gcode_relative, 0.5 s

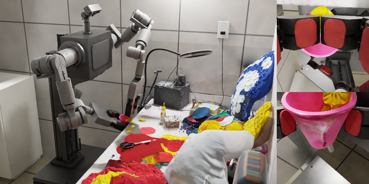R 196 120 -54, 52 68 -51, 67 -70 -25, 56. L 230 114 7, -21 2 -98, -2 -100 -2, 1. Camera 939 -1679 890, -32 88 -34, 94 34 0

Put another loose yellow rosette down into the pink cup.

T1 G91 G1 X0.0 Y0.0 Z0.0 A0.0 B0.0 C0.0 S45.1
T2 G91 G1 X-0.4 Y0.8 Z-12.5 A0.0 B0.0 C0.0 S0.0
